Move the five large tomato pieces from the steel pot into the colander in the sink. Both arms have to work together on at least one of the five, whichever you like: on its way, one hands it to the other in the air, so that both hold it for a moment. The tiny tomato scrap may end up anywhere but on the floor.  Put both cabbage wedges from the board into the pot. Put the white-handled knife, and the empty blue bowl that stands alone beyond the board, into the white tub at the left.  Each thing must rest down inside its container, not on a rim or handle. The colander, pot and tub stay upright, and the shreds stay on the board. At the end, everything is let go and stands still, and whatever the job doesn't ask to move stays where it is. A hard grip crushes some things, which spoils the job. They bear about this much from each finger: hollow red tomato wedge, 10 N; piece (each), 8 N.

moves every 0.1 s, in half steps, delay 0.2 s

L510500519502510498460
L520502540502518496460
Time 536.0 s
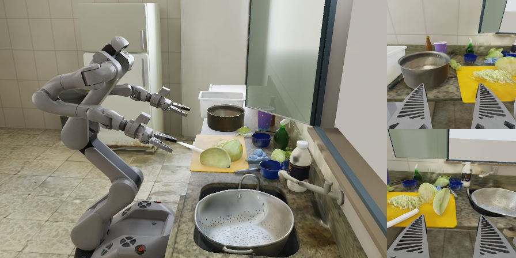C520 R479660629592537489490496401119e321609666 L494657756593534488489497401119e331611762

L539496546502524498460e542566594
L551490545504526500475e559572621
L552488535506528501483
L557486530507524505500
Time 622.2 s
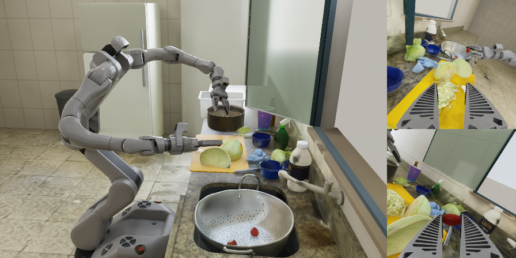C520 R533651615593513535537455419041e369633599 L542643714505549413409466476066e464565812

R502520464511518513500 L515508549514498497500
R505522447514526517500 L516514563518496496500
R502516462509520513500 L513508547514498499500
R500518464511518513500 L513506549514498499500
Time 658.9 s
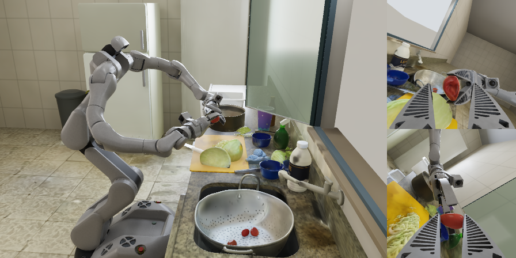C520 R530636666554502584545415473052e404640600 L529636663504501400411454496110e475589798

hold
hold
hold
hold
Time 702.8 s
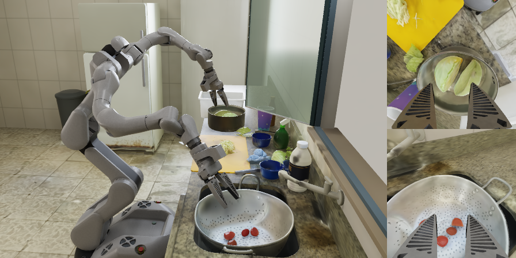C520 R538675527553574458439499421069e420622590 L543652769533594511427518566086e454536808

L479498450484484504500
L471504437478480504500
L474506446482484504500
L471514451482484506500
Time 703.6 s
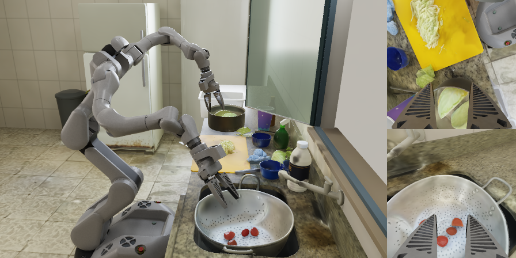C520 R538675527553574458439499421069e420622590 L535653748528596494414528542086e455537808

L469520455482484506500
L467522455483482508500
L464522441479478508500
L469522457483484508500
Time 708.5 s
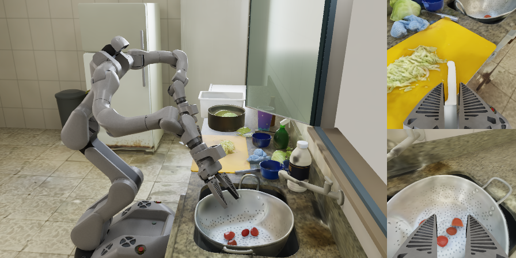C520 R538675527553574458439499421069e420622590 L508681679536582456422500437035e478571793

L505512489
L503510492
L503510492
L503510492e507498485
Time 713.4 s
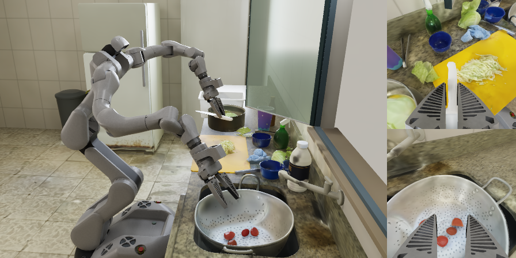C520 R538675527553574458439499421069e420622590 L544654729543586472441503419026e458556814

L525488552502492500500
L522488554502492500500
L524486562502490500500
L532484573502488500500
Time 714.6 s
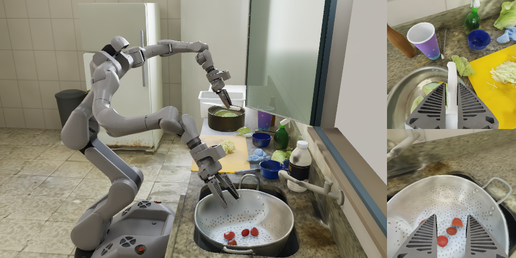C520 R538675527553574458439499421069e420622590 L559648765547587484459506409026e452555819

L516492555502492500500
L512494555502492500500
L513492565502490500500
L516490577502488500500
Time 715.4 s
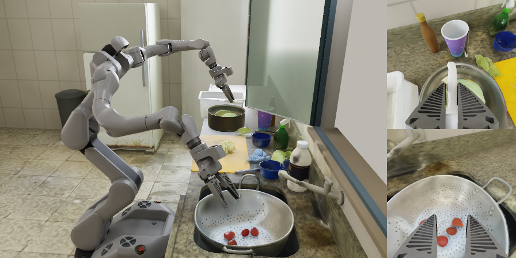C520 R538675527553574458439499421069e420622590 L566646789550586492471508405026e449555821

L506494556500492500500
L506492556500492500500
L507492566500490500500
L506492578502486498500
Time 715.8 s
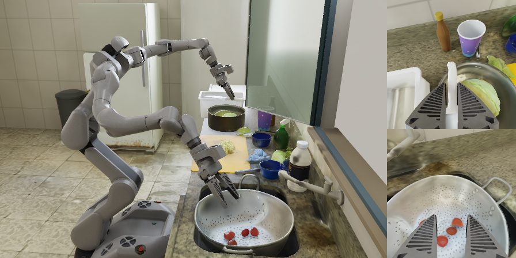C520 R538675527553574458439499421069e420622590 L568645799551586495476509403026e448555821

L504494556502490498500
L502494558502492498500
L503492568500490498500
L502492578500488498500
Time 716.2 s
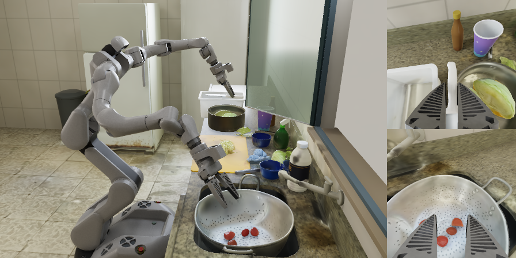C520 R538675527553574458439499421069e420622590 L569644813552585500483510402026e446556822

L502494556500490498500
L500498554500490498500
L499498566500490498500
L498496579502488498500
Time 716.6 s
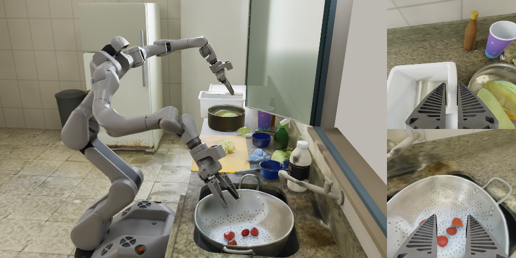C520 R538675527553574458439499421069e420622590 L570643825553585504490510401026e445556823

L498496557502492498500
L498498555500492498500
L495500567500490498500
L494498577502488496500
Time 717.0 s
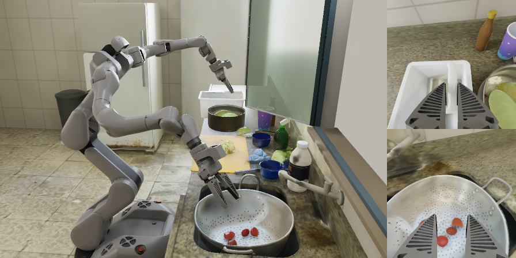C520 R538675527553574458439499421069e420622590 L569642836554584507495511401026e444556823

L496498555500492498500
L495500547500494498500
L496498543500494498500
L496498539500494498500
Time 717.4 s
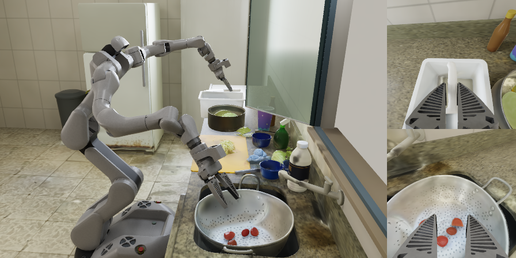C520 R538675527553574458439499421069e420622590 L568642848555583510501512401026e443556824

L495500533500494498500
L497500526
L496500524502496498500
L498500518
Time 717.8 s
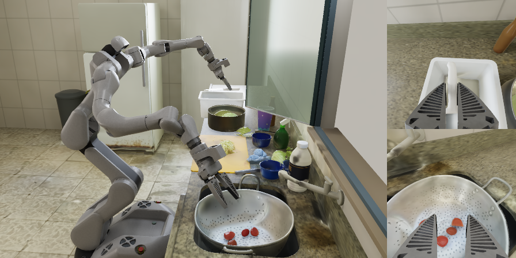C520 R538675527553574458439499421069e420622590 L568642855555582513505512401026e443557824

L497500512e500490498
L499502510e504488496
L511478509497498494500
L509486507
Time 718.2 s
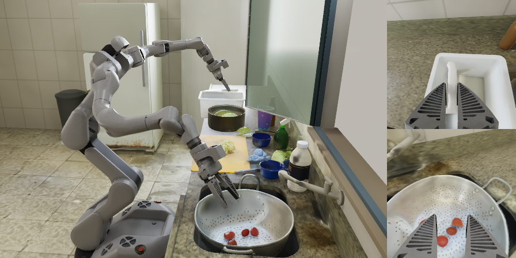C520 R538675527553574458439499421069e420622590 L567643858555582514506513401026e443556824

L499498508
hold
hold
hold
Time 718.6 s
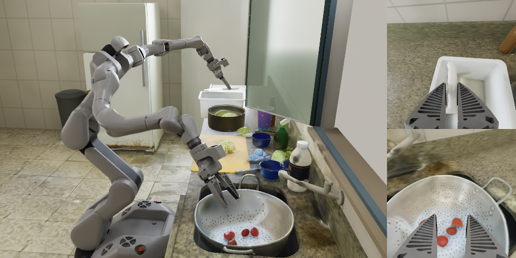C520 R538675527553574458439499421069e420622590 L567642859556582513507512401026e443555824

hold
L515522505502498500500
L529544507
L518568500
L502578496
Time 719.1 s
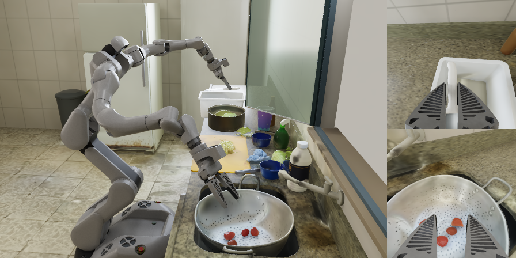C520 R538675527553574458439499421069e420622590 L570647860556581515508513401026e445557823

L494566497
L494566497
L498572496
L496566498
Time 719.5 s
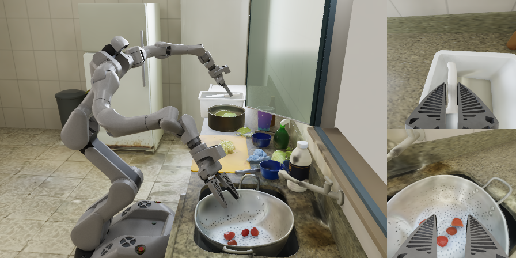C520 R538675527553574458439499421069e420622590 L571657860556581515508513401026e448560822

L496564498
L498564498
L496564498
L496540500
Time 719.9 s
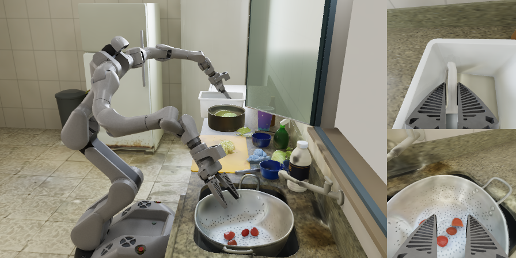C520 R538675527553574458439499421069e420622590 L571670860556581515508512401026e450564822

L496532500
L498530498
L498532498
L498528500
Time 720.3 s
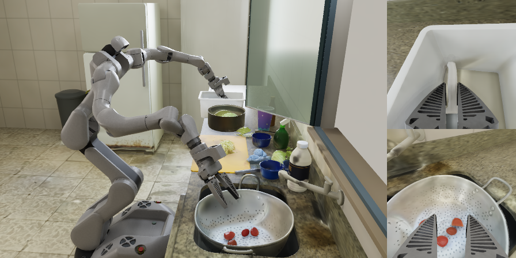C520 R538675527553574458439499421069e420622590 L570677860556581515508513401026e452567821

L498524498
L498520496
L498516498
L498516500
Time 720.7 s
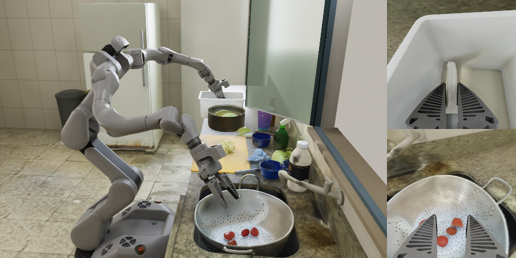C520 R538675527553574458439499421069e420622590 L570681860556582515508513401026e453569820

L500516498
L500516496
L498512496
L498506496
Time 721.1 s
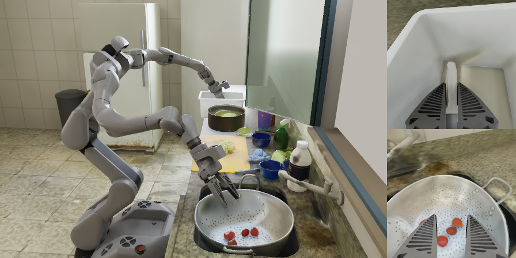C520 R538675527553574458439499421069e420622590 L570683860556581515508513401026e454570820

L500504496
L500504496
L498504496
L498502496
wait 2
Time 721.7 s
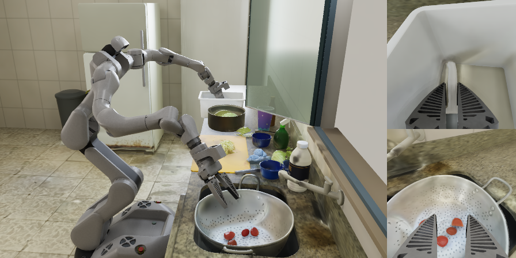C520 R538675527553574458439499421069e420622590 L570684860556582515508513401026e454570820

hold
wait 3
L500500500500500500519
L500500500500500500519
L500500500500500500513
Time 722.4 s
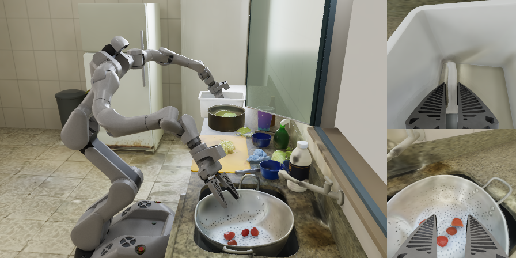C520 R538675527553574458439499421069e420622590 L570684860556582515508513401031e454570820

hold
hold
hold
hold
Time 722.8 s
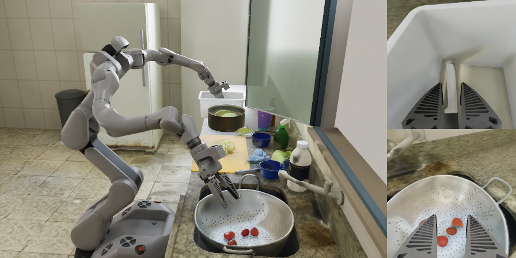C520 R538675527553574458439499421069e420622590 L570684860556582515508513401043e453570820

L494480499
L486458497
L482424500498500500500
L482402500498498502500
L496384502
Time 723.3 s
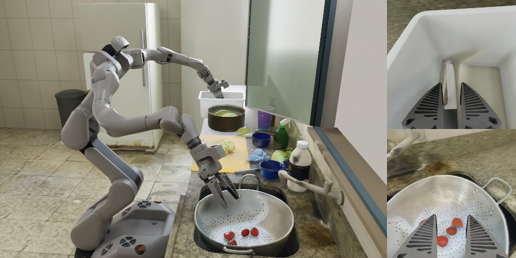C520 R538675527553574458439499421069e420622590 L567675859555582514508512401043e449566822

L509376505500498502500
L518382480
L526390457500502498500
L528432435500506498500
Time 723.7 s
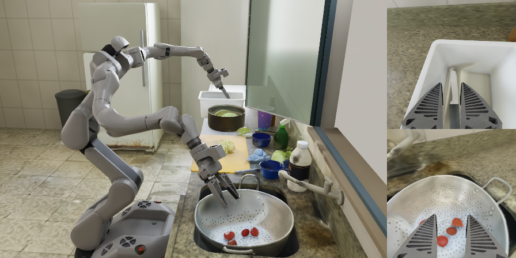C520 R538675527553574458439499421069e420622590 L568653857554583515509512401043e446559823

L527466427500508498500
L525486425500508498500e506504497
L517490450
L507512451498506502500
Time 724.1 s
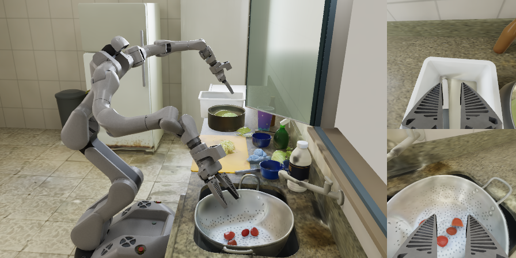C520 R538675527553574458439499421069e420622590 L573644845557582512505511401043e446556822

L512510438498506502500
L520502424498508500500
L515500446500506500500
L515500448500506498500
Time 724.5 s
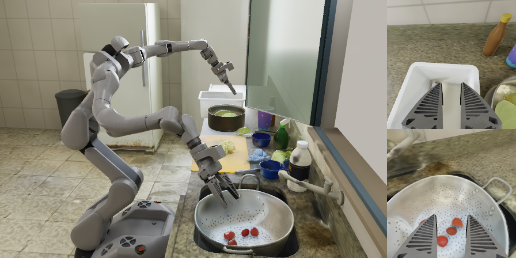C520 R538675527553574458439499421069e420622590 L575646834556583509502510400043e448557822

L518502436498506498500
L520504424498508498500
L517502446498506498500
L515504446498506498500
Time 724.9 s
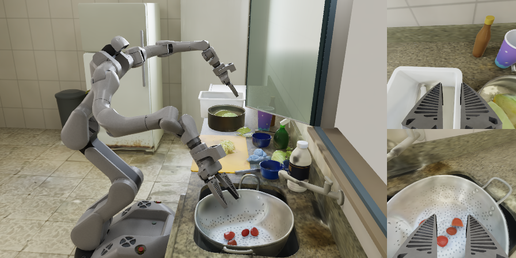C520 R538675527553574458439499421069e420622590 L578646821557582505497508400043e450557820

L516506436498506498500
L516506422498508498500
L512504444500506498500
L510506445500506498500
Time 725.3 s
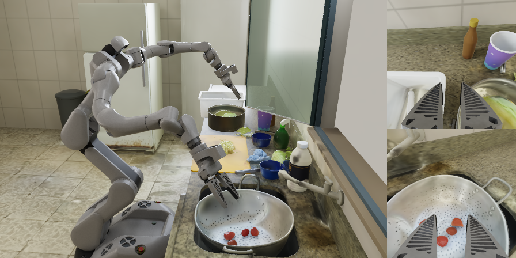C520 R538675527553574458439499421069e420622590 L580648809557582502494507400043e452557819

L511508435498506496500
L514508422498506496500
L511506447
L510506443498506498500
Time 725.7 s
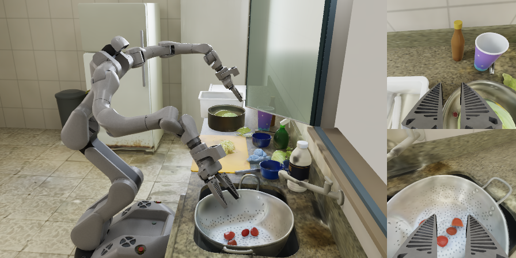C520 R538675527553574458439499421069e420622590 L582649799559581500491506401043e454558818

L509508433498506498500
L510508421498508496500e517520492
L508506445498506498500e512520495
L499526448498504500500
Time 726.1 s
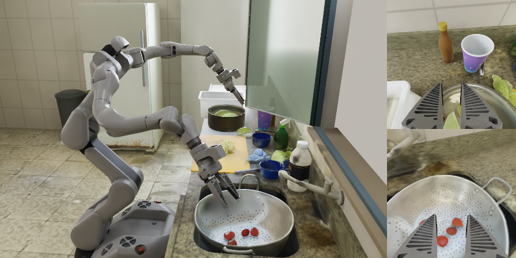C520 R538675527553574458439499421069e420622590 L584649785561579495487504401043e457559816

L502522439500504500500
L506512421498506498500
L506506443498506498500
L506508443498504496500
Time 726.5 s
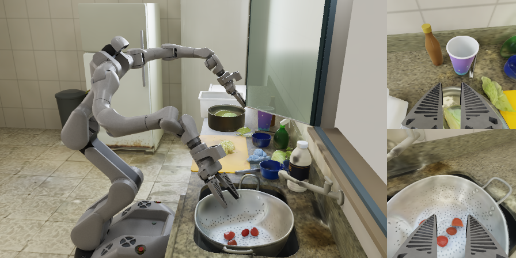C520 R538675527553574458439499421069e420622590 L584652775560579494485504401043e460561814

L507510433498504496500
L504514417498506496500
L502508441498506498500
L502508441498504498500
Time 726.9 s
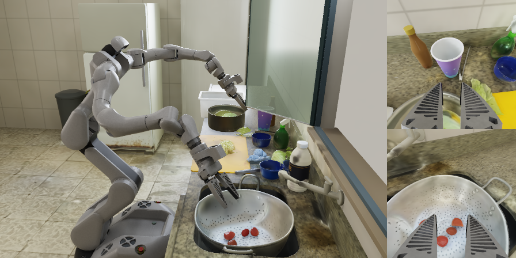C520 R538675527553574458439499421069e420622590 L585654762562578491481503402043e463563812

L505510433498504496500e519524486
L504514419498506496500e522528482
L497524446
L498518444498504498500
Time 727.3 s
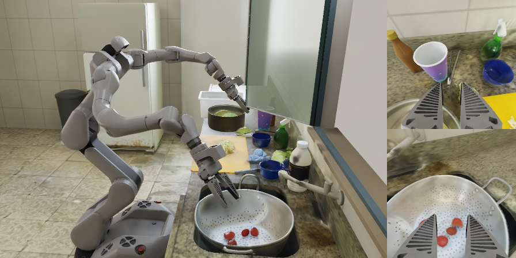C520 R538675527553574458439499421069e420622590 L586655751563577488479502402043e466565809

L503510433498504496500
L502514419498504496500
L502510441
L500512440498504496500
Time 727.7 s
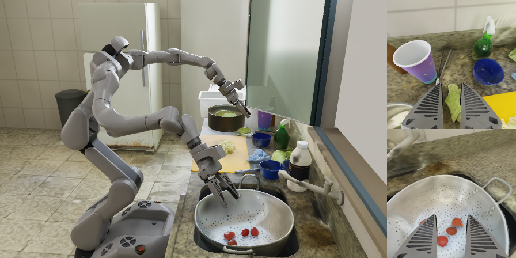C520 R538675527553574458439499421069e420622590 L586658739564575486477501403043e470569805

L501514436498504496500
L501516430498504496500
L502514443e516526478
L512518465500502496500e514526480
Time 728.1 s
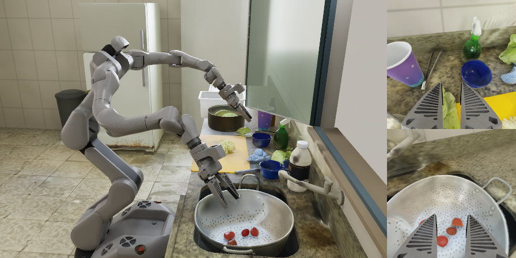C520 R538675527553574458439499421069e420622590 L586660727565574483475500403043e474571801

L514528480
L514526484498500498500
L517516486
L513516489500502498500
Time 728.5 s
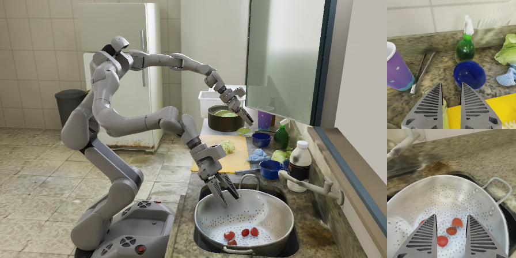C520 R538675527553574458439499421069e420622590 L589664722567572482474500403043e476575797

L511510491
L509508491
L509508493500500498500
L509510493
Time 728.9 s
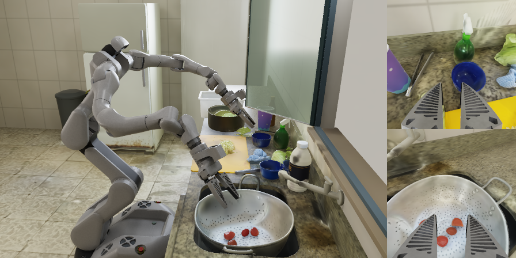C520 R538675527553574458439499421069e420622590 L590666720567572482474500404043e478576795

L509510493
L508506495
L506502497
L504500498
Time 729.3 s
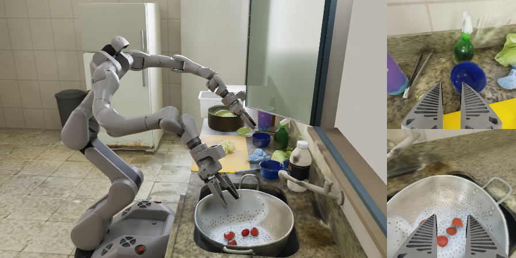C520 R538675527553574458439499421069e420622590 L591667719567572482474500403043e478577794

hold
hold
hold
hold
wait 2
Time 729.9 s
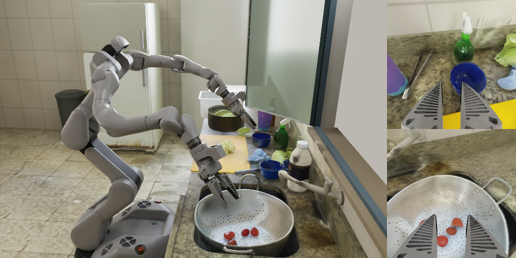C520 R538675527553574458439499421069e420622590 L592667719567572482474500404043e479577792

L512512497
L523524494
L531534491
L531534491
L527530491
L515516492
